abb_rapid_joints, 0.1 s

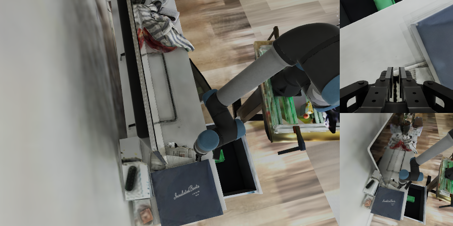R joints -158 -54 112 -147 -90 215, 469 332 573, -1 0 -100, 23 97 -1, 8. Camera 621 479 1615, -1 -32 -95, -100 1 1
MoveAbsJ [-158.2,-53.9,111.5,-147.1,-90.0,215.3], vmax, fine, tool0;
g_MoveTo 7.5;

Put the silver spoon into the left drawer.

MoveAbsJ [-157.9,-55.2,112.0,-146.4,-90.0,215.4], vmax, fine, tool0;
g_MoveTo 0.0;
